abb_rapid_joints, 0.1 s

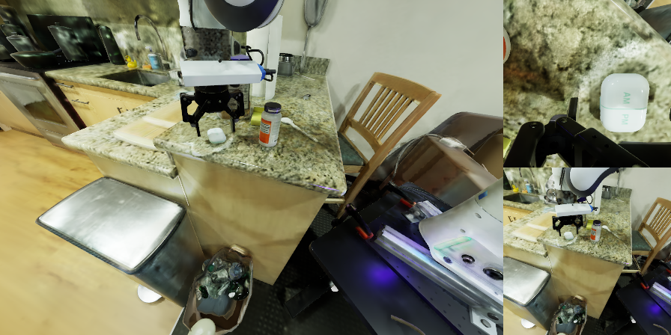R joints 27 27 21 -96 -12 122 58, 472 472 18, 2 0 -100, 11 99 0, 87. Camera 94 574 240, 65 -38 -66, -46 -89 6
MoveAbsJ [27.1,26.8,20.6,-96.5,-11.7,122.1,58.0], vmax, fine, tool0;
g_MoveTo 86.9;

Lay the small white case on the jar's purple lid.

MoveAbsJ [26.7,27.4,20.9,-96.4,-11.1,122.3,57.0], vmax, fine, tool0;
g_MoveTo 71.4;
